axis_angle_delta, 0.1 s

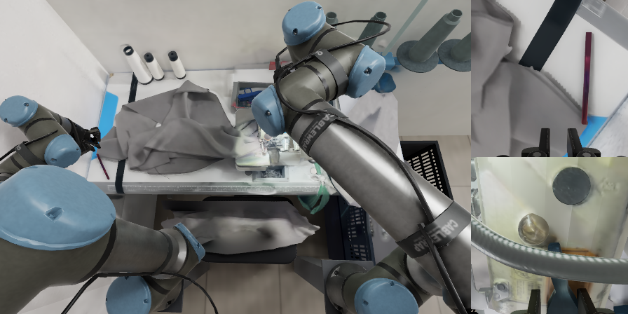R 517 -197 418, 2 -34 -94, 100 8 0, 34. L 449 567 264, 6 4 -100, -54 84 0, 17. Camera 146 7 1041, 32 6 -95, 1 -100 -6

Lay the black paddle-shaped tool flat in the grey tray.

right position: 0.0 0.0 0.0; rotation: -0.76 0.12 -0.64 0.1; gripper: 0.0
left position: 0.0 0.0 0.0; rotation: 0.77 0.51 0.38 0.1
